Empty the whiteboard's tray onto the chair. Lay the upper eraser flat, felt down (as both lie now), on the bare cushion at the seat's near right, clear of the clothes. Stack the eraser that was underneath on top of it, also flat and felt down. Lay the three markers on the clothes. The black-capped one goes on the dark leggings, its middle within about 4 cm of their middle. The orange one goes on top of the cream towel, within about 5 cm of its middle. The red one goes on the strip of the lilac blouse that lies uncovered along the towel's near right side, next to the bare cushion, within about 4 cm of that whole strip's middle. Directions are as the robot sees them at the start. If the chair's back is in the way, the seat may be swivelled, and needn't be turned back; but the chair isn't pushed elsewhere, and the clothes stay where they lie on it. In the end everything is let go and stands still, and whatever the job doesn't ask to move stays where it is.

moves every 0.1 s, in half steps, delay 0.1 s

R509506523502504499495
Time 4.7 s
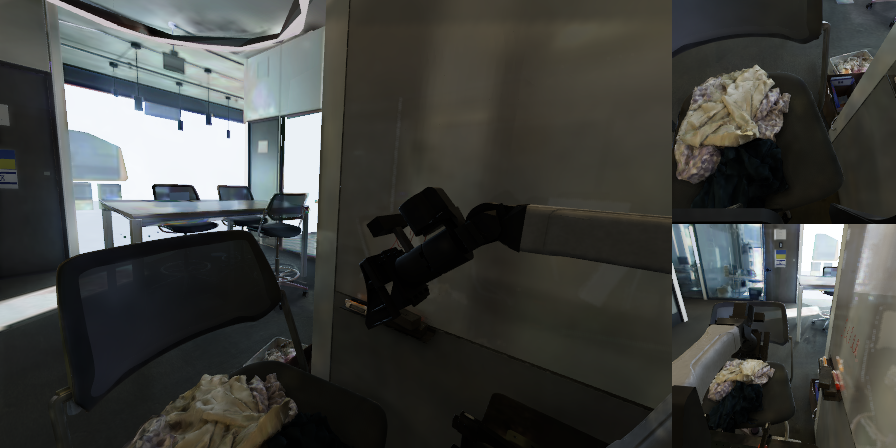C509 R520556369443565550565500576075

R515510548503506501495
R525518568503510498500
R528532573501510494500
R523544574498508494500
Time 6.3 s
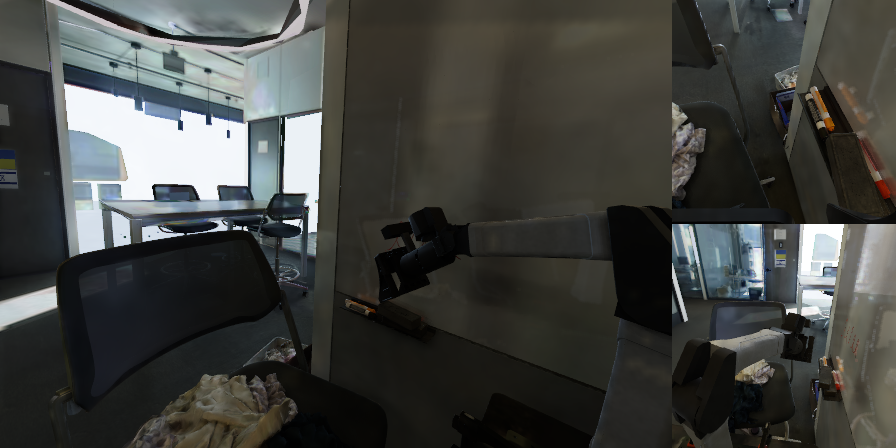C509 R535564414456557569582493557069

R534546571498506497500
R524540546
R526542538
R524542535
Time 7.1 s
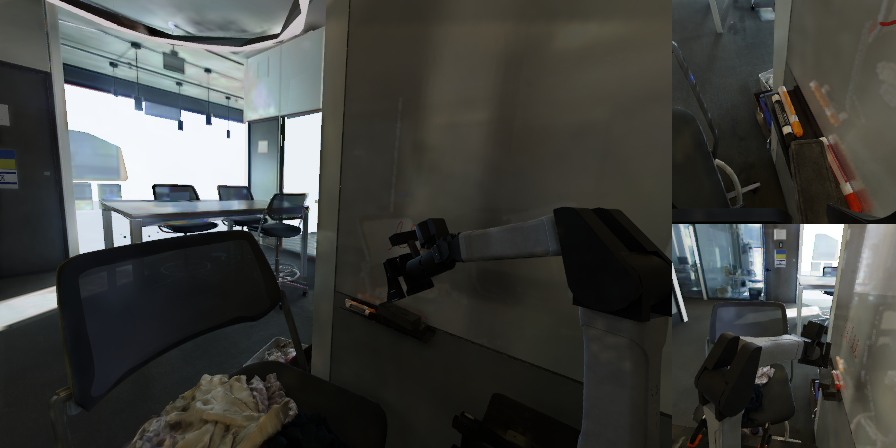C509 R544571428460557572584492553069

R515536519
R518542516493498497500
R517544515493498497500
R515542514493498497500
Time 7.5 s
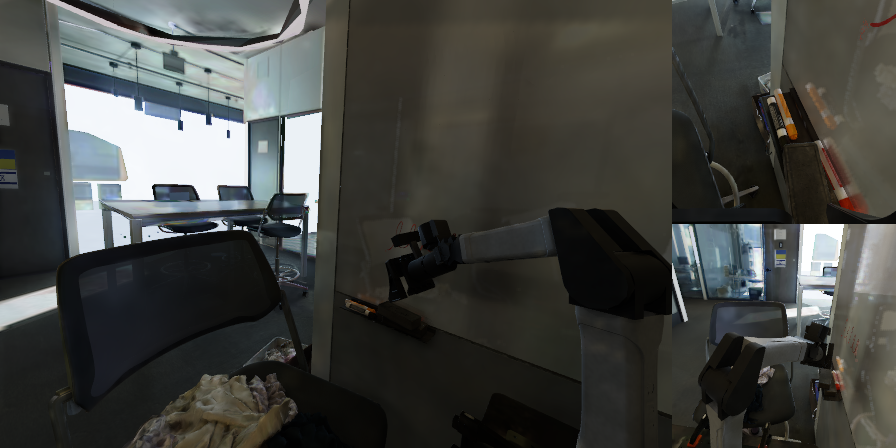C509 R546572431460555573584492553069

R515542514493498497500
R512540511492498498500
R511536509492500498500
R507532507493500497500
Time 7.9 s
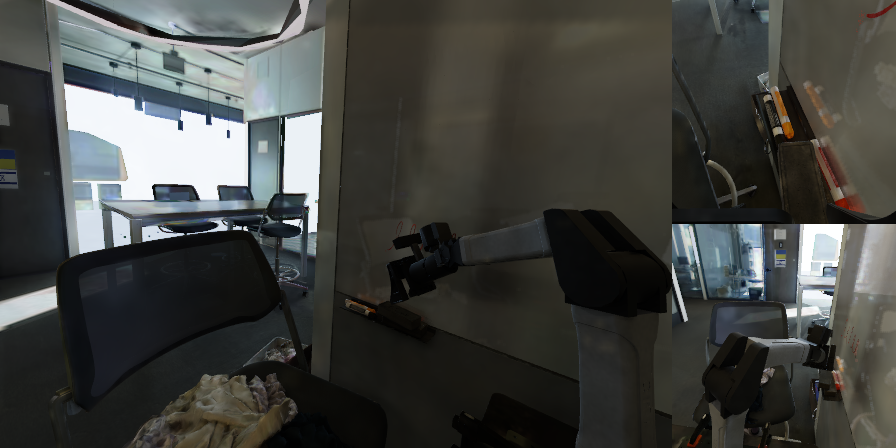C509 R547574432459556572584492553069

R506528505493500497500
R506528505493500497500
R506528505494500499500
R507526503494500499500
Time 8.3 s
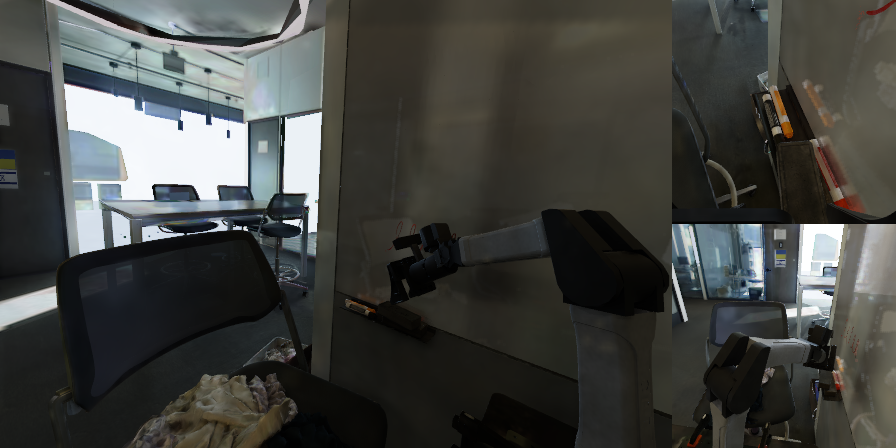C509 R547575433460556572584492554069

R506518501
R502510499
R499506498
R499506498
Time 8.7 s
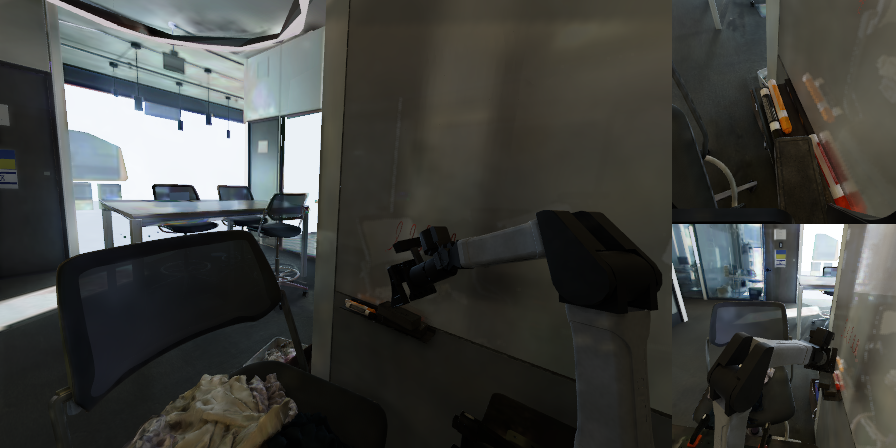C509 R548577433460558571584493554069

R499504498
R499506498
R499504498
R501504497
R501504497
R501504497
R501504497
R501504497
R501518516
R503530532
R505528528
R505520533
R501498538508500502500
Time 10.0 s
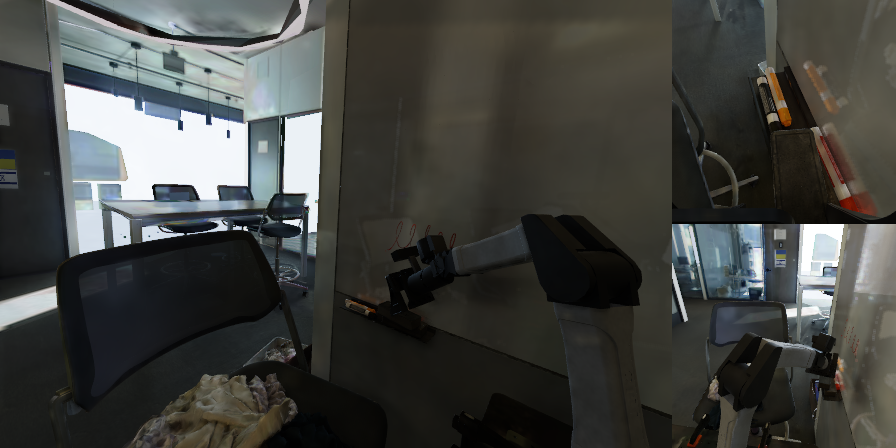C509 R548585435460561569584494554069

R499492537509500503500
R498500528507500503500
R499500523
R497498521
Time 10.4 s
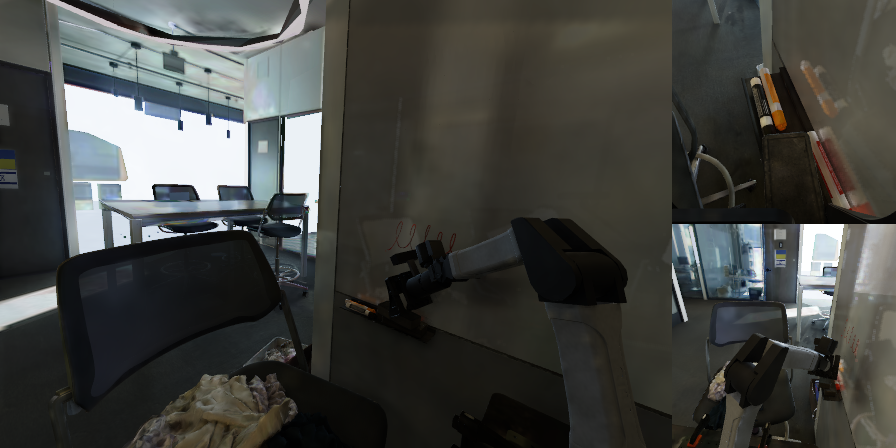C509 R548587439460559570584494554069

R500496517
R501498516
R501498516
R501502516
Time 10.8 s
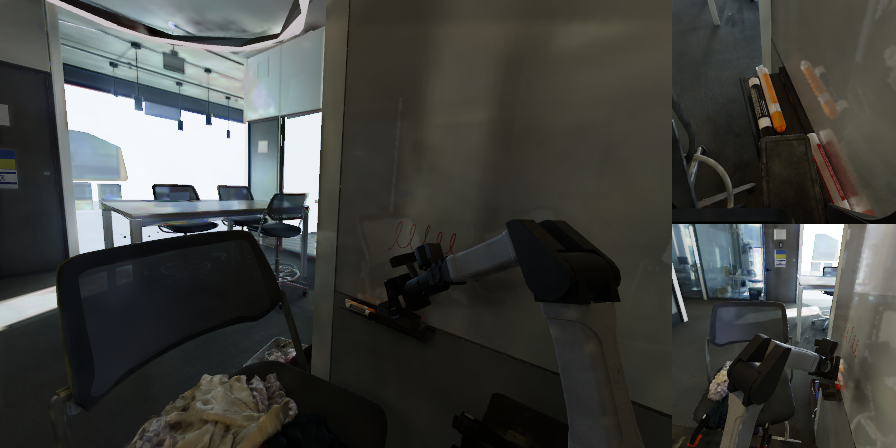C509 R548589440459558570584494554069

R500502514
R501500512
R501496509
R501492509
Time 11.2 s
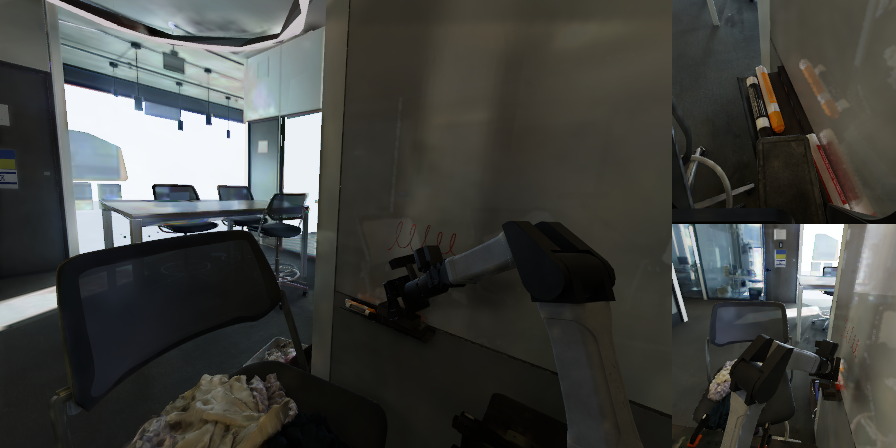C509 R548591441459558570584494554069

R500490507
R500490507
R500490507
R500492507
R500492507
R500492507
R501492504
R499494503
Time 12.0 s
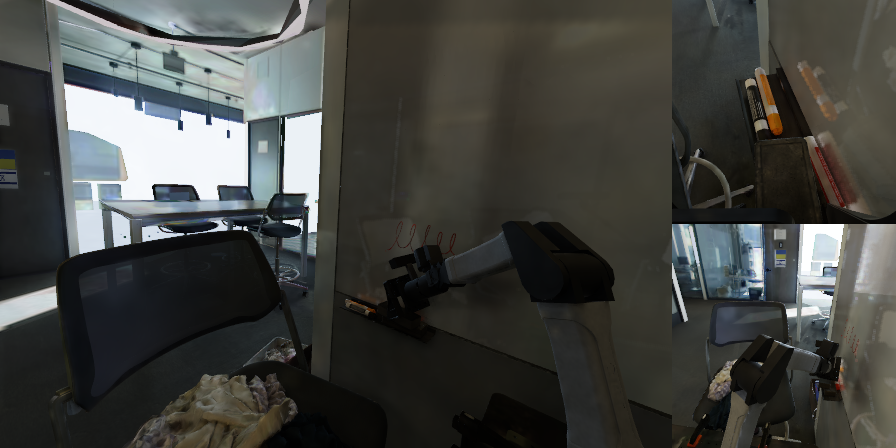C509 R548590442459558571584493553069

hold
R500498500500500500460
R500500500500500500460
R500500500499500498460
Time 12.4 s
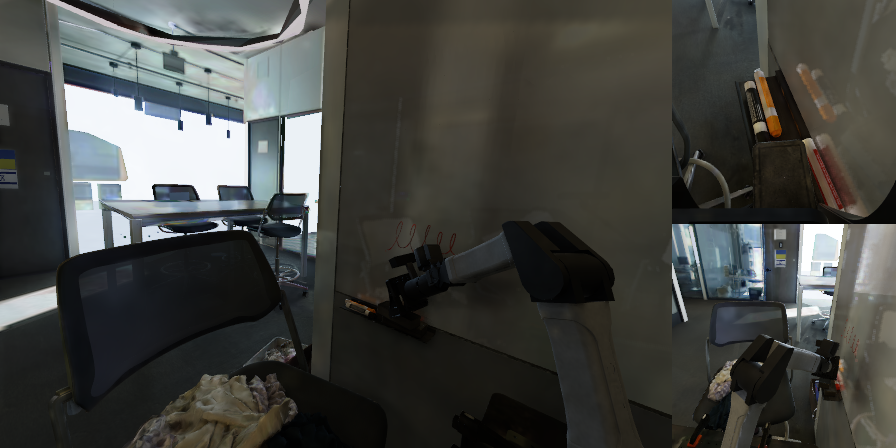C509 R548590442459557571584493553051

R499500498499500498460
R500500500500500500460
R501504497499500498460
R498494494
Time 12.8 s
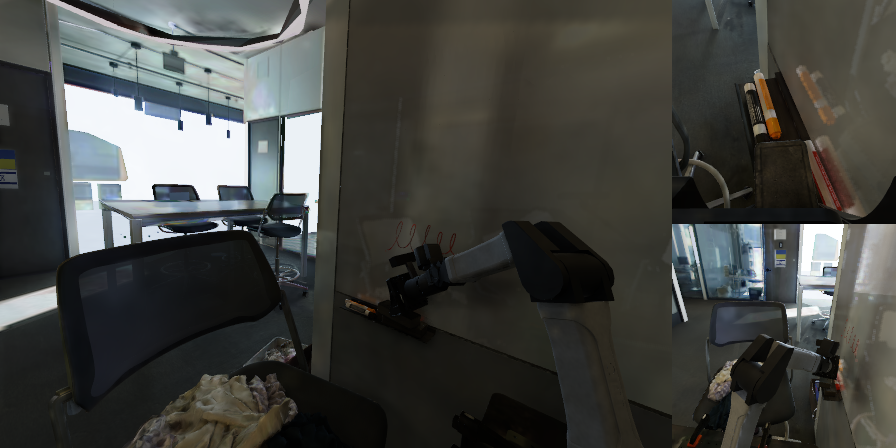C509 R548589443459557572584493553048

R496482491
R497462485
R494444480
R494426473
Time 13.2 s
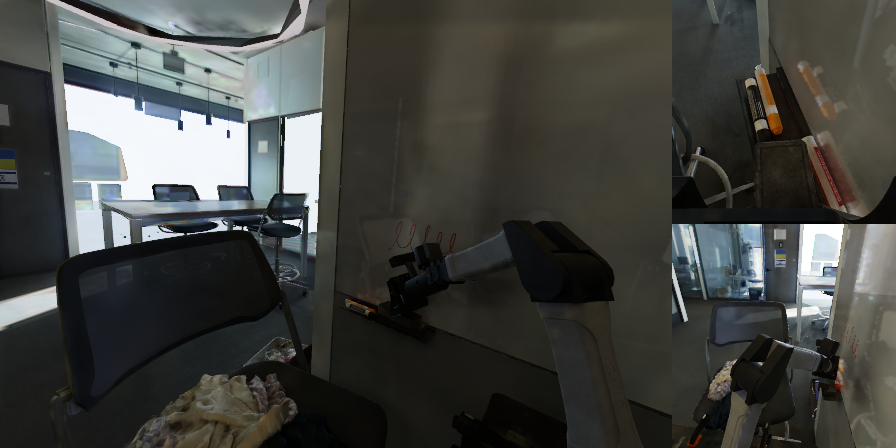C509 R548590442460560570584494554048

R494408470508502502490
R493412483512502504490
R490422492514502503490
R489440495511500502490
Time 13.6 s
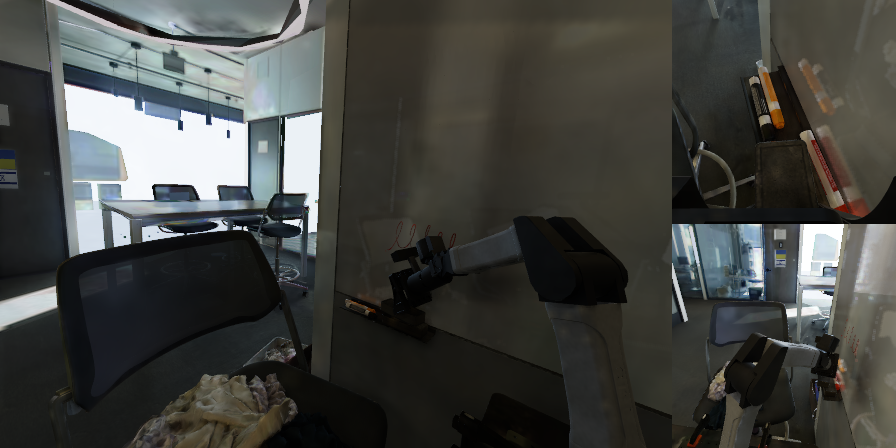C509 R549584439461561569584494553048

R490456492507500503490
R489458491507500503490
R488456493509500503490
R489458495509500503490
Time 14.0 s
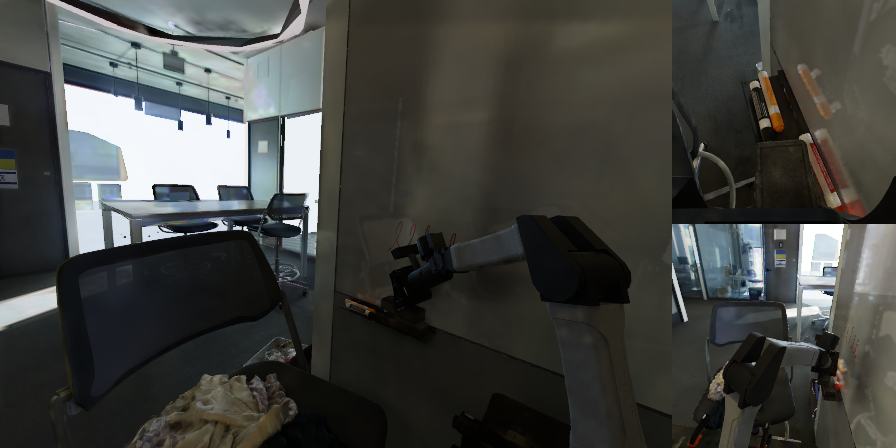C509 R549583438461561569584494553048

R492468496507502503490
R497488499
hold
R501508502
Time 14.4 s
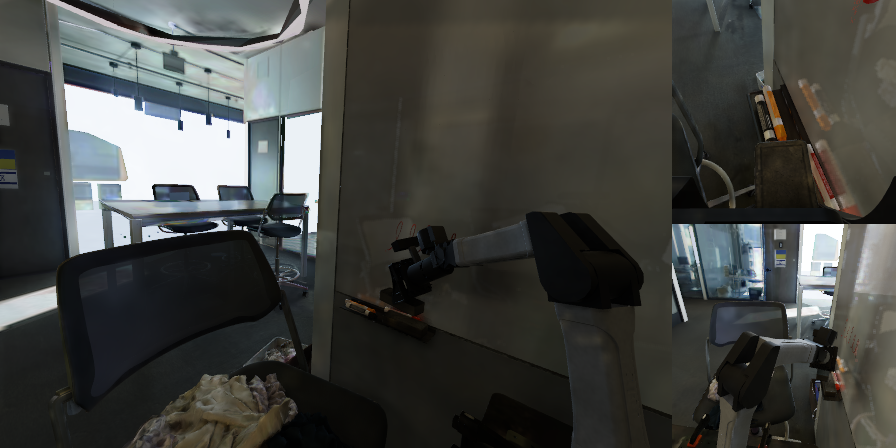C509 R548577438460557572584493553048

R501508502
R500508500
R500506500
R500508500
R500508500
R500508500
R502508499
R502508499
R479508483499496498490
R456508467501494497490
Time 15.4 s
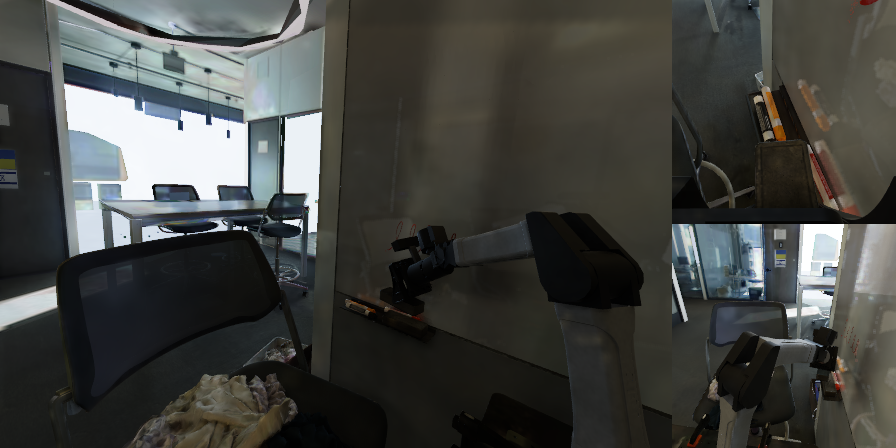C509 R547577438460557572585493552047

R439510452501492497490
R435508440499492498490
R442502443503496501490
R448502448506498501490
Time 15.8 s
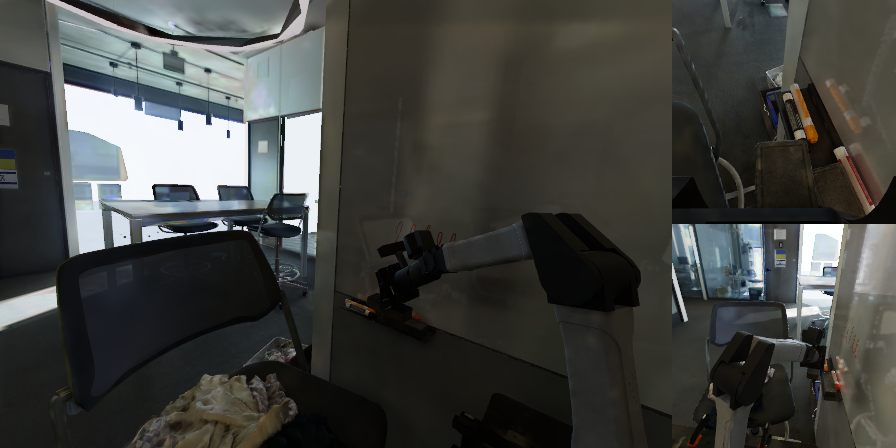C509 R536580431457558569581492558047

R453516449504498499490
R456532450503496498490
R460546452
R464552454499498496490
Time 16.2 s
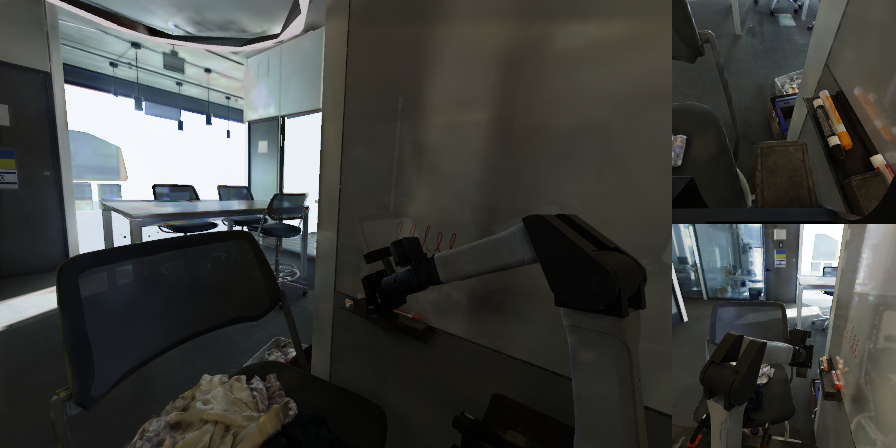C509 R526582425454554570579489561047

R466556458501496497490
R469562461502496496490
R470574460498496494490
R469586458495496493490
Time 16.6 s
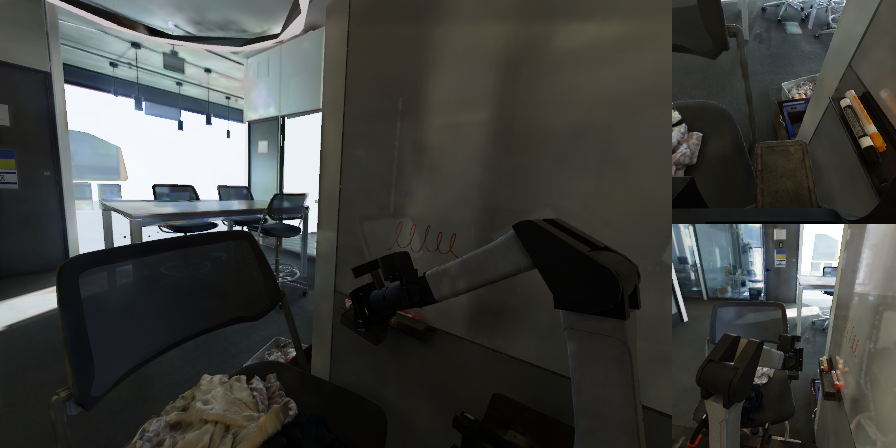C509 R518588419450550571577487563047

R467596459494496492490
R472608456492496488490
R475610456492498488490
R477606460493498490490
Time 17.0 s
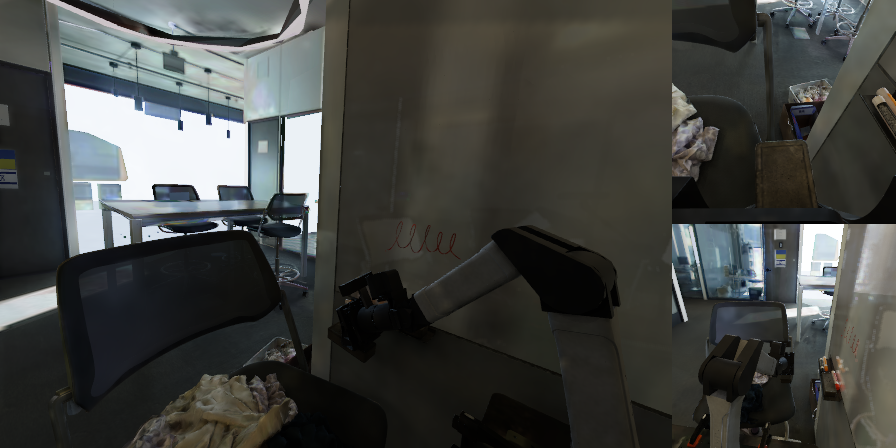C509 R509598413447548570574485566047

R482606464493498490490
R487610467493498490490
R498616472492500491490
R506616477490500490490
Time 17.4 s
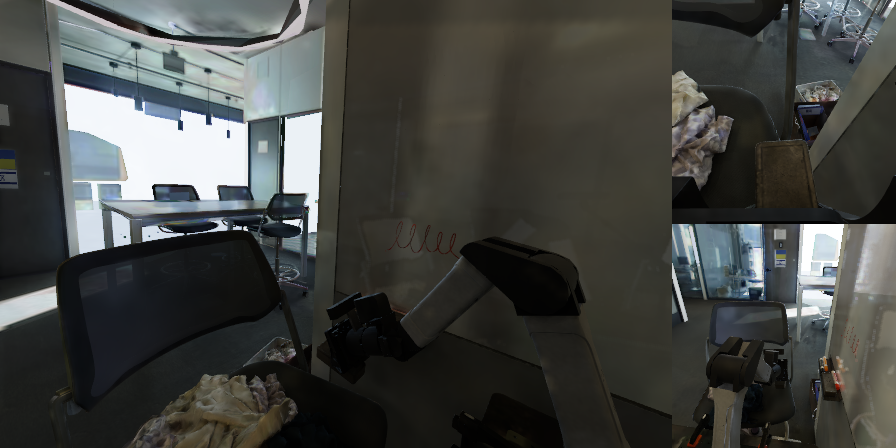C509 R504608410446547570572483567047

R513594479490502490490
R515582483492502491490
R513570484493500493490
R514572485493500493490
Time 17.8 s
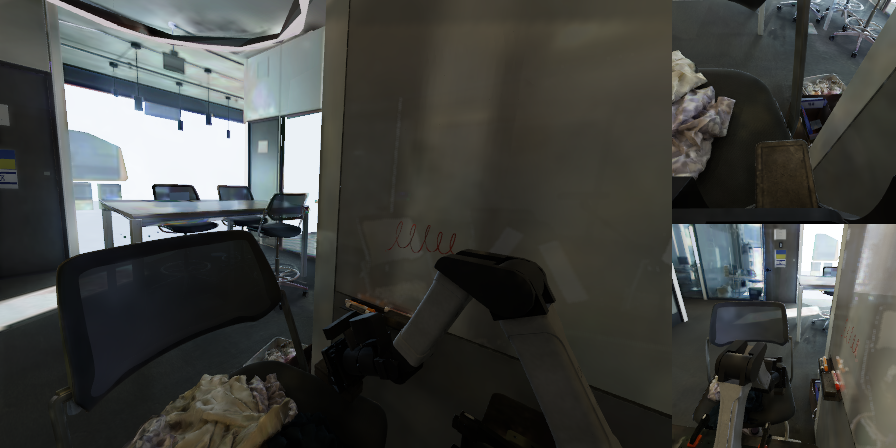C509 R503618409447548570572483567047

R516572482492500491490
R516568482492500491490
R515560483493500493490
R513554484493500493490
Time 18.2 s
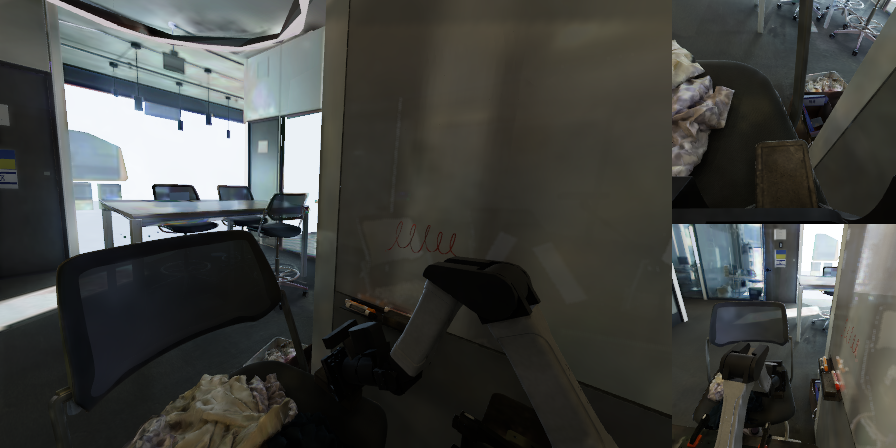C509 R503624409447549569572483567047

R515554483493500493490
R515554483493500493490
R515554483493500493490
R515548483493500493490
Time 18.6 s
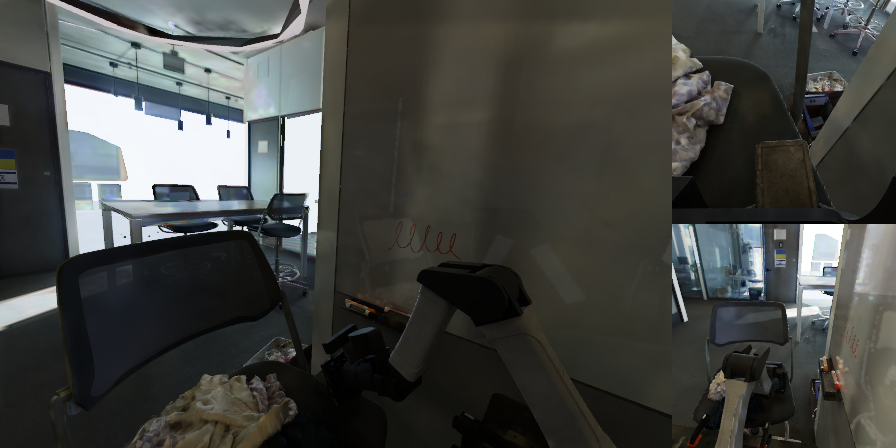C509 R503627409447548570572483567047

R515542483493500493490
R513536484493500493490
R513534484493500493490
R513534484493500493490
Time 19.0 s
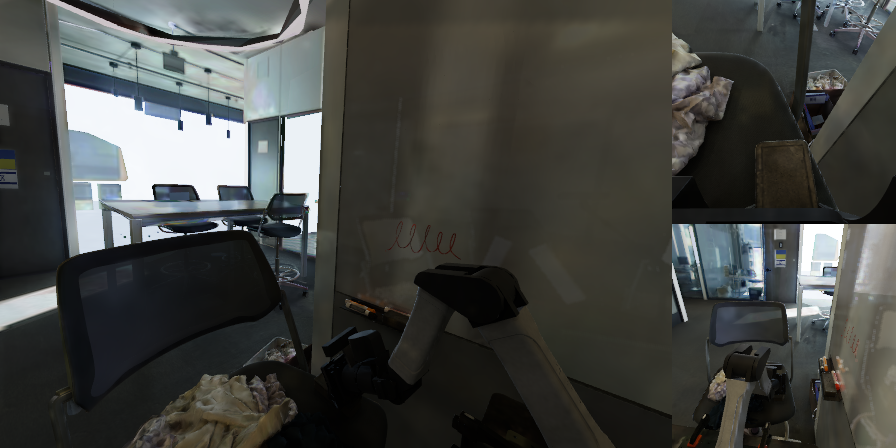C509 R504628409447549569572483567047

R513530484494500495490
R509522489495500496490
R504510495
hold
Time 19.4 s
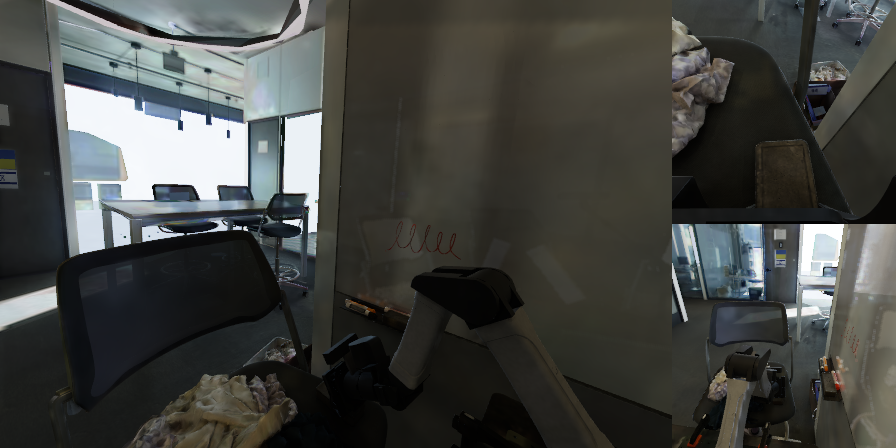C509 R505632407449552568572483567047

hold
hold
R498498501500500500524
R500498500500500500524
R498498501500500500523
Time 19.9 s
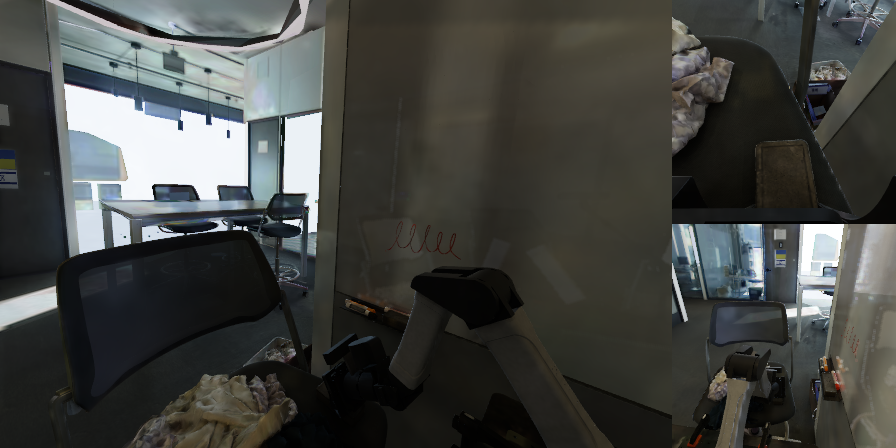C509 R505632407449552568572483567057

hold
hold
hold
hold
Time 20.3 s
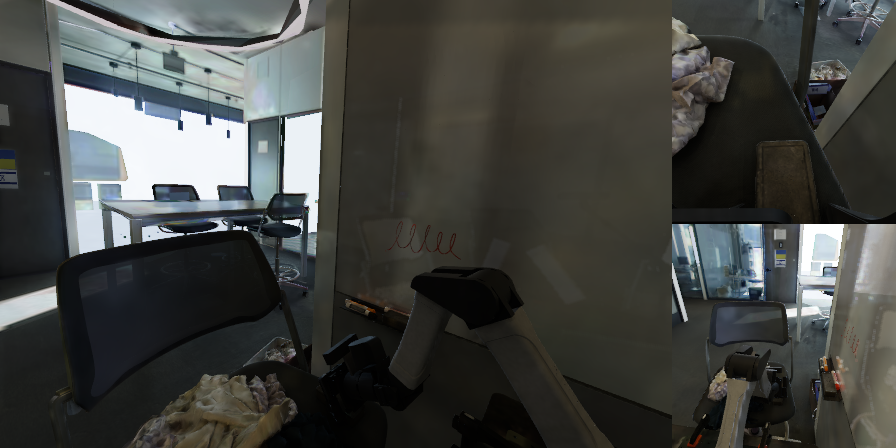C509 R506633407449553568572483567070

hold
R499470503
R499442503
R496408508
R489378515508500509500
R497368524512500511500
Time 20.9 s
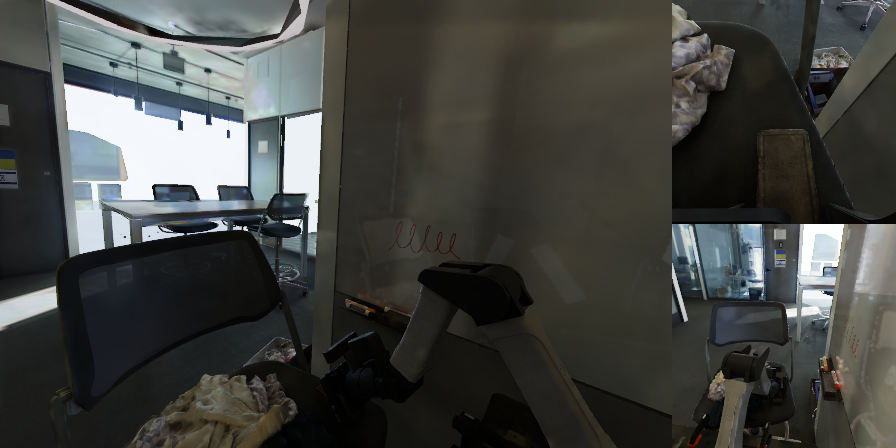C509 R508630404451559565571483568070

R508372526513502513500
R526386531512504511500
R544398533510506510500
R562408535508506509500
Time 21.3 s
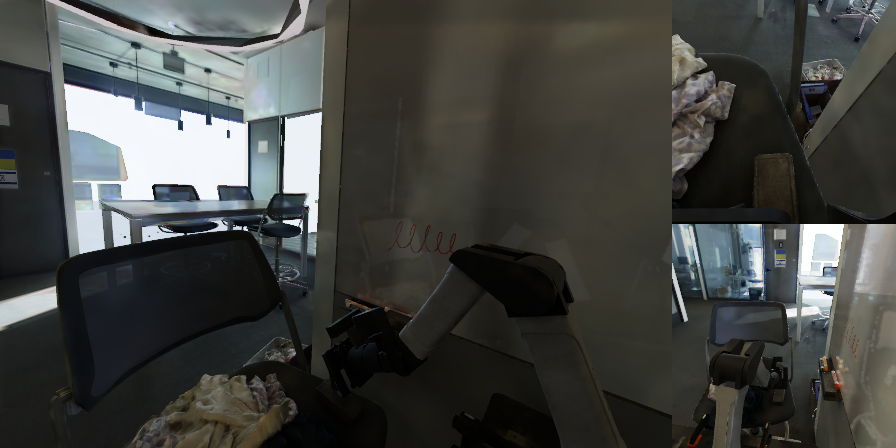C509 R509615406451555567572483567070

R569416530507506507500
R569422523509504506500
R567426520508502504500
R568428519508502504500
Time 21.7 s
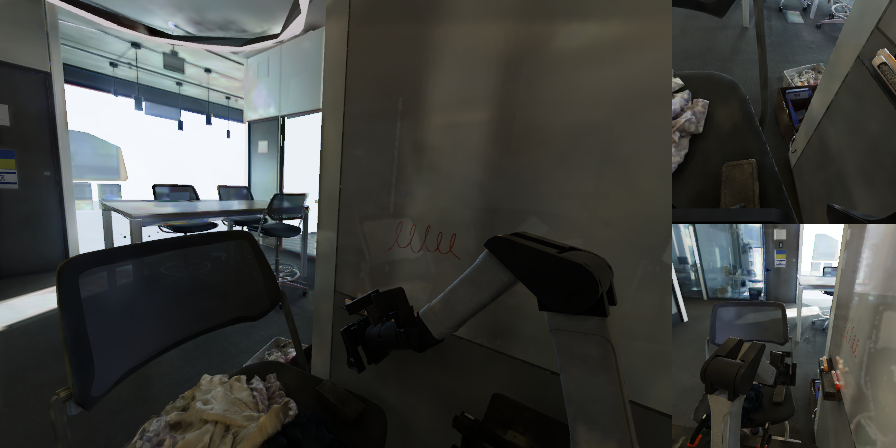C509 R519604411453553571577485562070

R568428519508502504500
R570426518508502504500
R569426516508502504500
R568424519508502504500
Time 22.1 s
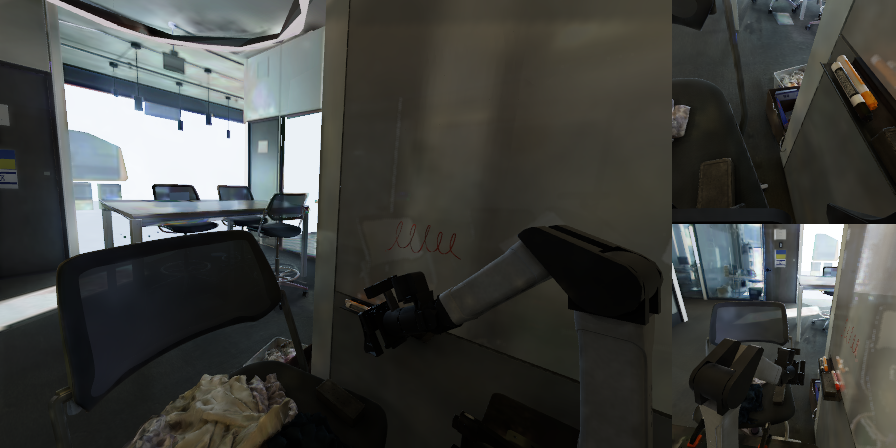C509 R529596414456552573580486559070

R565420521509502506500
R564414527512502507500
R560404532514500507500
R562404538517500508500
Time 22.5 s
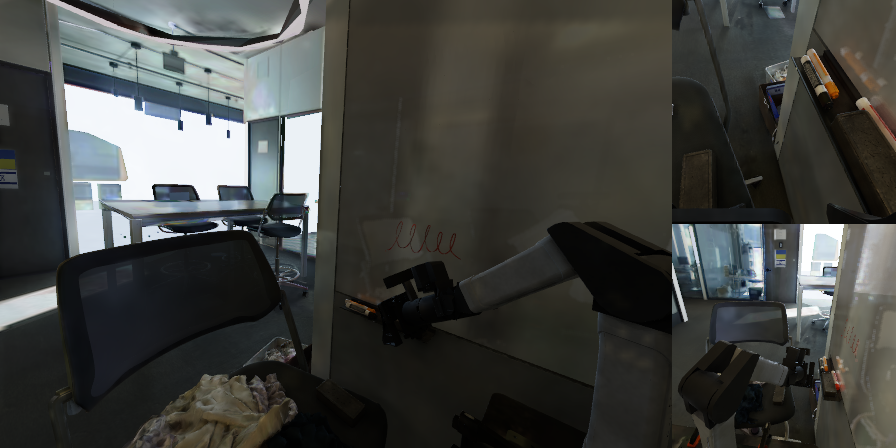C509 R541591415459555573582488556070

R564410541519500506500
R545428530516498506500
R539450529514496503500
R535462530514494503500
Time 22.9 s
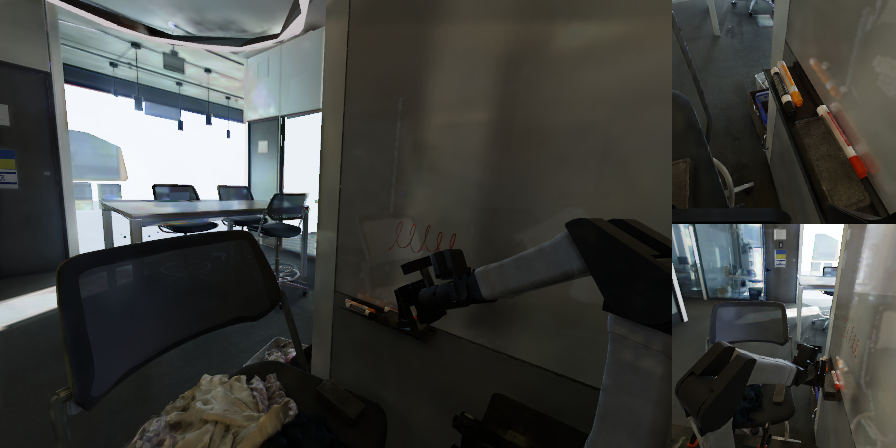C509 R550584420460552576584488553070

R540468533513496501500
R532472529511496502500
R525480529510496500500
R520488530510494500500
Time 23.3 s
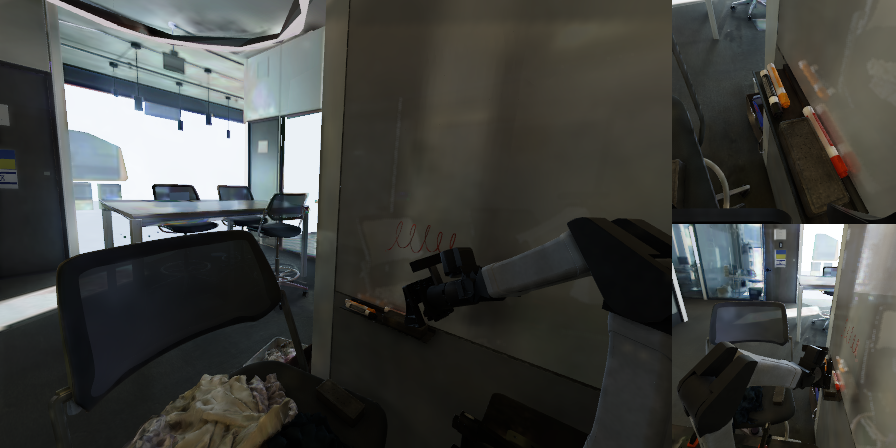C509 R555583422459550576584488552070

R520492530507496500500
R521492527507496500500
R520488525510496500500
R520486525510498500500
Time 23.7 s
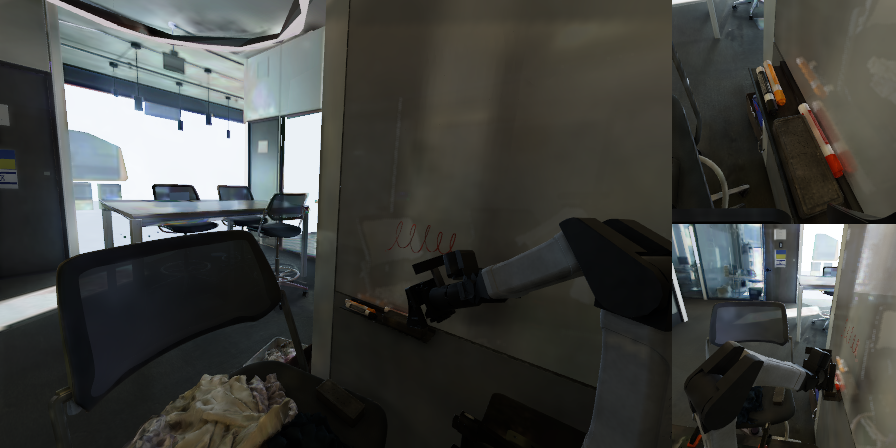C509 R557585424458550576584489553070

R520488525509498499500
R517492522507498500500
R515486521507498500500
R512480518509498499500
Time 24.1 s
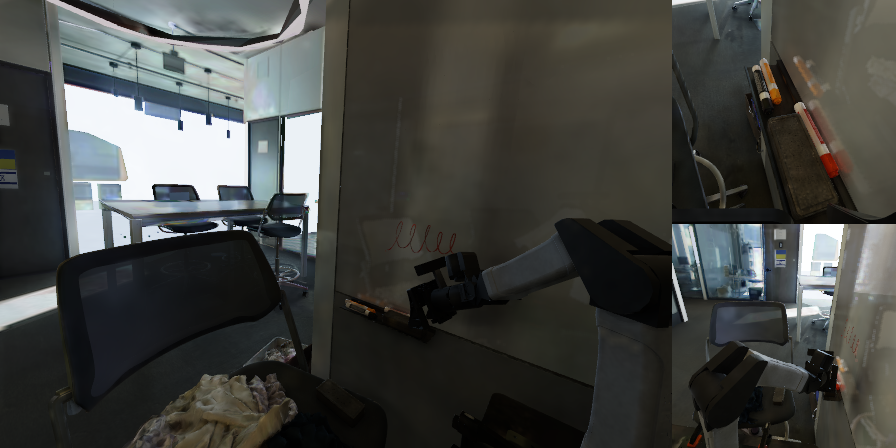C509 R559586425458550576584489553070

R511478519509498499500
R511480517509498499500
R511480517509498499500
R509484513507498500500
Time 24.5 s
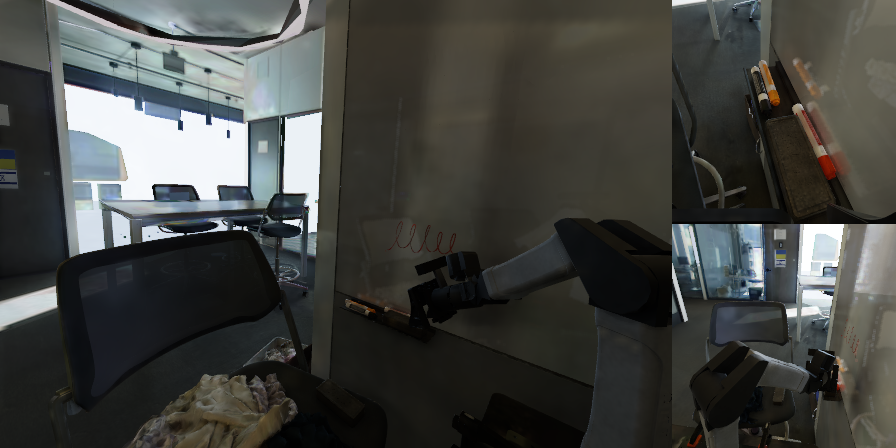C509 R559586426458549576584488554070

R504488509
R501496504
hold
hold
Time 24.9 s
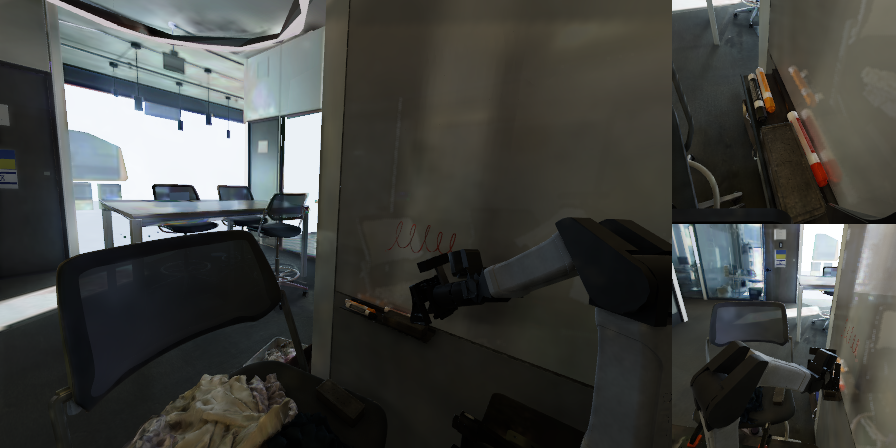C509 R560584428457547577583487554070

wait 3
R501516516
R503530532502500499500
R504530527
R505532521
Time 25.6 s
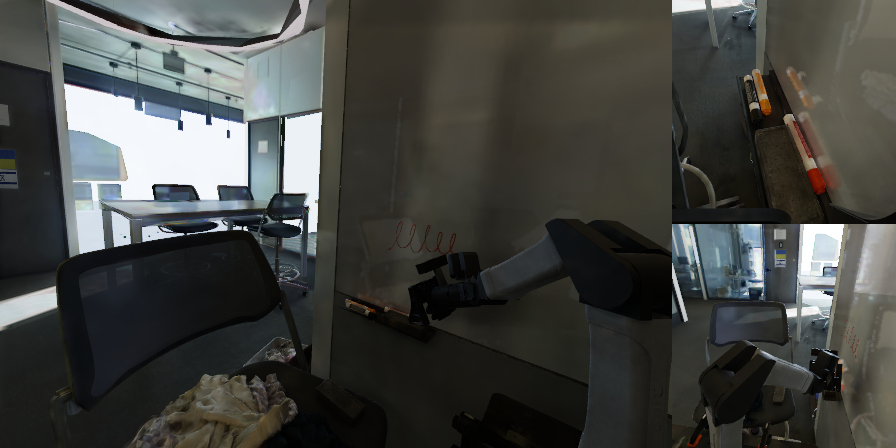C509 R560587431457546578583486554070

R501522523
R499518523
R498522516
R498520511
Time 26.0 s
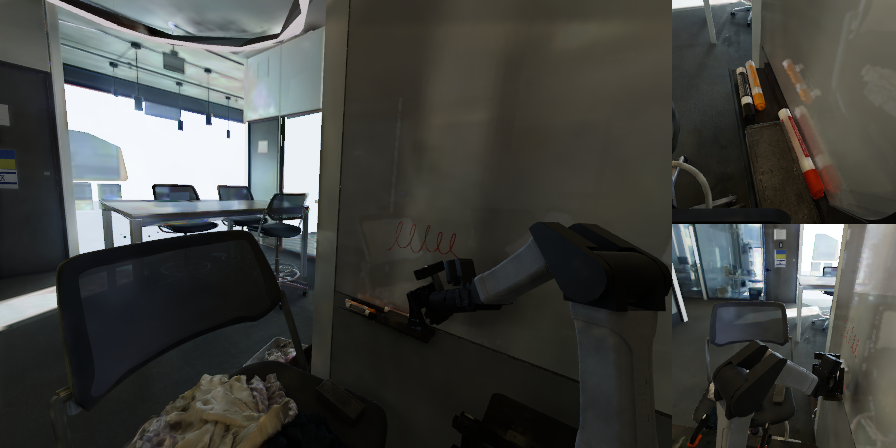C509 R561591435458547578583486554070

R500518510
R500512507
R499510506
R499510506
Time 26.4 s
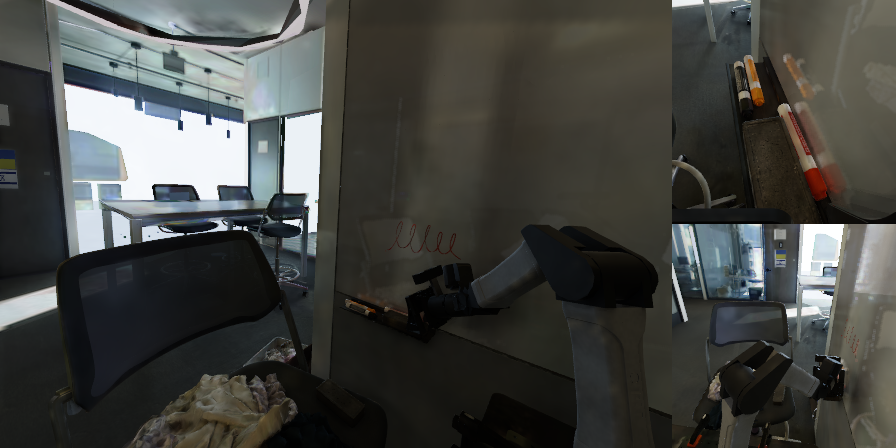C509 R561594436457547577583486554070

R497514507
R499518506
R499514503
R498506501
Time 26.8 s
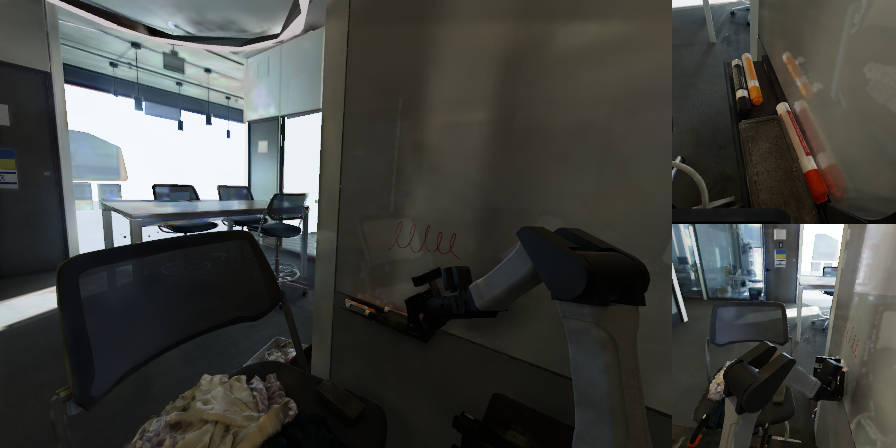C509 R561596437457546578583486554070

hold
hold
R500500500502500499460
R498500501502500499460
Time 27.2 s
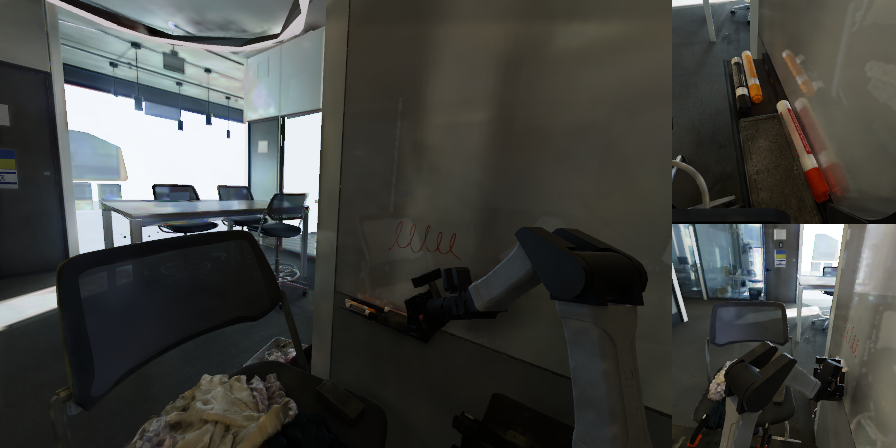C509 R561597437457547578583486554064

R500502500500500500460
R499502498499500498460
R499502498499500498460
R499502498499500498460
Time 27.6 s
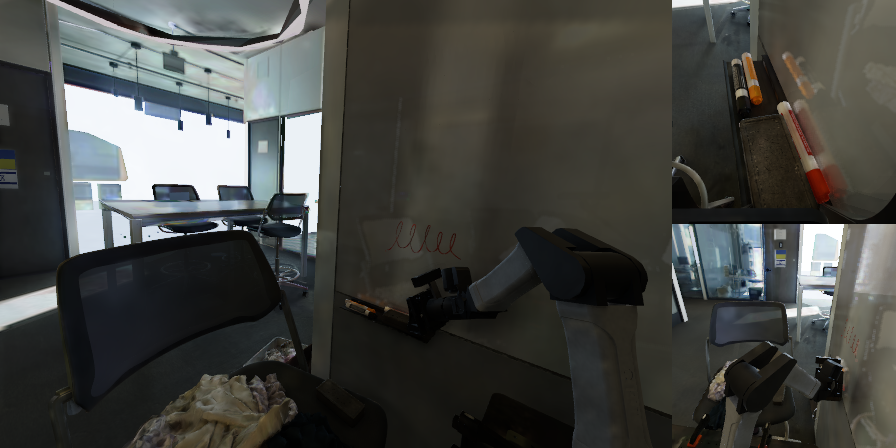C509 R561597437457546578583485554054

R497492495
R494482492
R492462484
R491444477
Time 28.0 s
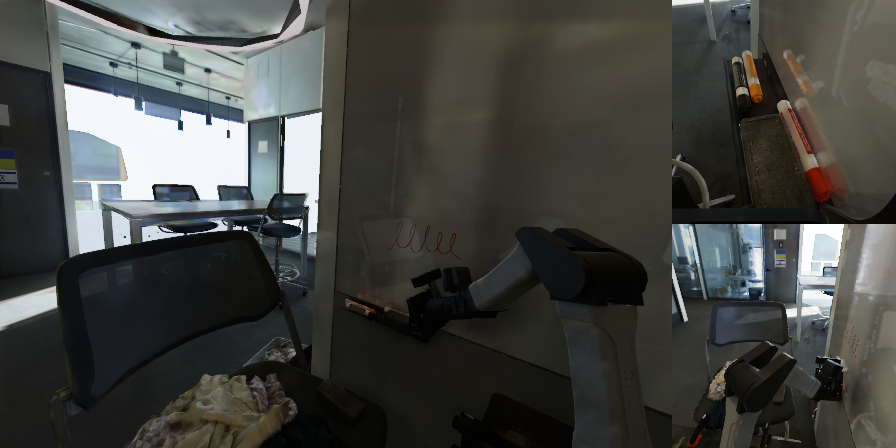C509 R561597437457547577583486554054

R493424471
R488408472508502502490
R486418483511500502490
R487436492511500502490
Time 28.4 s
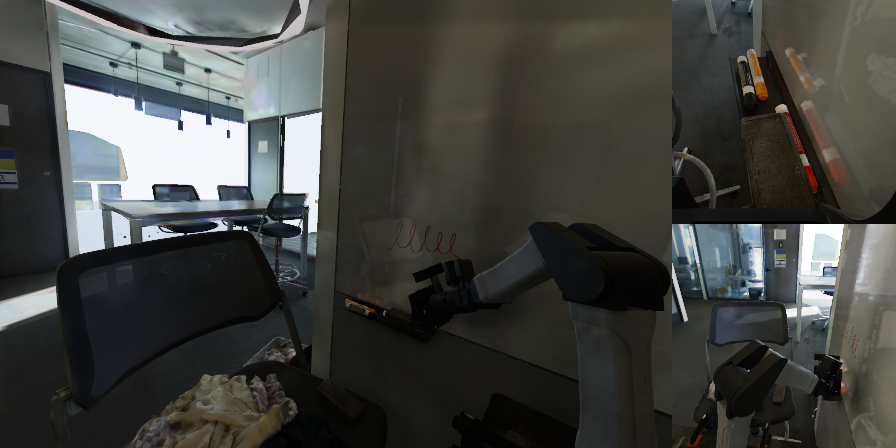C509 R561591433458550576583487554053

R489460495508500502490
R490470492
R490468492
R490470492
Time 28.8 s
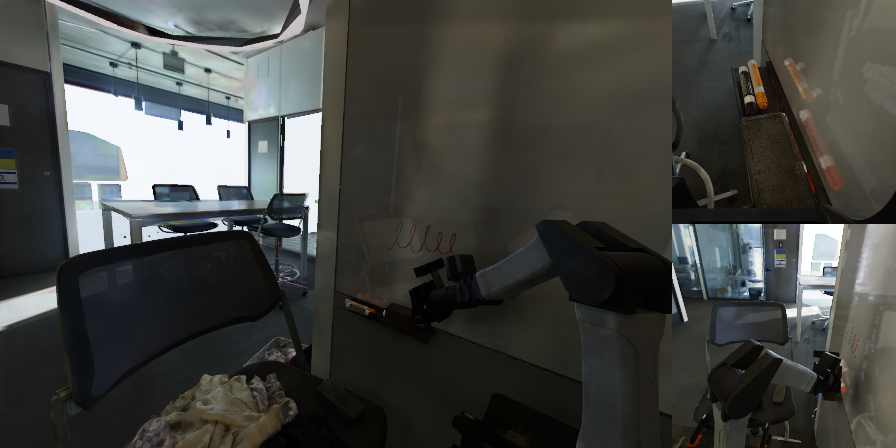C509 R561589433458549577583486554053

R491472494
R494484495
R499498496
R501506497
